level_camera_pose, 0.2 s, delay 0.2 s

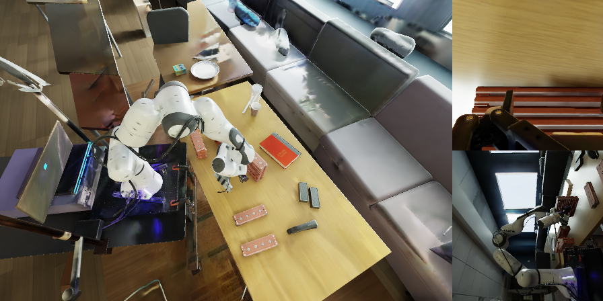R 103 1124 553, 39 87 31, -62 0 79, 89. Camera 1173, 1 84 54, 100 -1 0
R526781388539587531438500579089

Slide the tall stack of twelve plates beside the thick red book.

R528789390540587531439500579089
